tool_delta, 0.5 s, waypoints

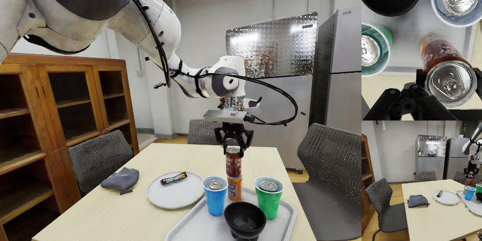R 170 297 613, -1 100 -2, -79 0 61, 58. Camera 501, -2 24 97, 100 10 0

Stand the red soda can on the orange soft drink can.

R496500501499498500460
